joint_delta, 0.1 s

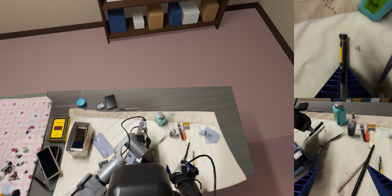R joints 48 -21 14 -143 -8 30 -87, 246 -211 107, 82 14 -56, 14 -99 -4, 103. L joints -37 3 -36 -81 5 77 60, 430 -34 23, 45 -16 -88, -32 -95 0, 12. Camera 43 -43 1219, 48 -3 -87, -7 -100 -1

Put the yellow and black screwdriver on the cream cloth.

L468534446525541477450516
